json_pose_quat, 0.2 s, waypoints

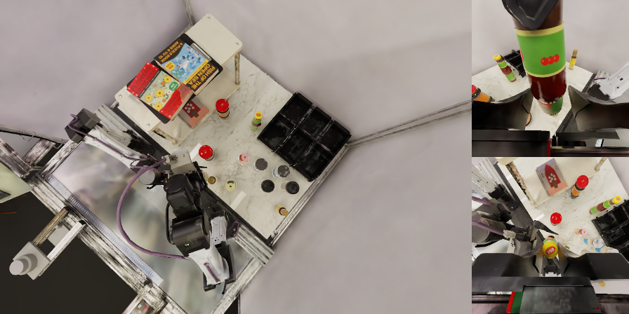R 123 -107 377, 39 61 -69, 85 -53 0, 31. L 122 -127 248, 65 -76 1, -76 -65 -2, 75. Camera 200 -243 1024, 9 9 -99, 64 -77 -1
{"right": {"position": [0.123, -0.107, 0.377], "rotation": [0.189, -0.805, -0.446, -0.344], "gripper": 0.031}, "left": {"position": [0.122, -0.127, 0.248], "rotation": [0.292, 0.635, -0.301, 0.649], "gripper": 0.075}}

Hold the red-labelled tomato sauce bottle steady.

{"right": {"position": [0.122, -0.108, 0.377], "gripper": 0.016}, "left": {"position": [0.128, -0.122, 0.248], "rotation": [0.290, 0.637, -0.297, 0.650], "gripper": 0.034}}
